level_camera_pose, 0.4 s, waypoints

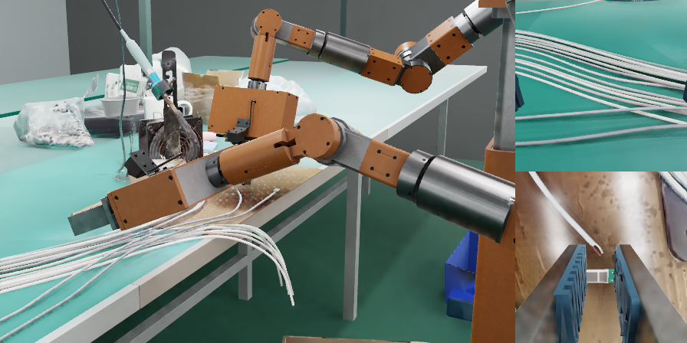R -30 311 1235, -18 95 -26, -83 0 55, 15. L -182 248 808, -84 39 36, 40 2 91, 88. Camera 338, 0 24 97, 100 0 0
R492578559482595474417500555015 L455562452416539536540502591088

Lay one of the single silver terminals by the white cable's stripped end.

R492579558482595474417499555010
